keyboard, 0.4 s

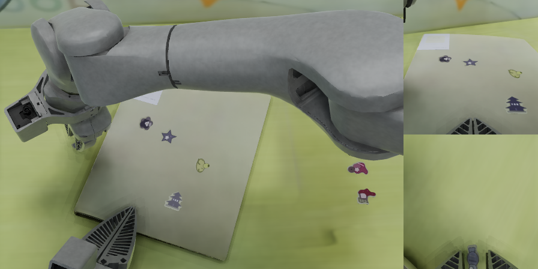R -208 791 464, -20 96 19, -52 -27 81, 20. L -111 790 322, 32 42 85, 94 0 -35, 0. Camera 817, 0 86 51, 100 0 0

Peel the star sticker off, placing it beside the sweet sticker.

R> r24
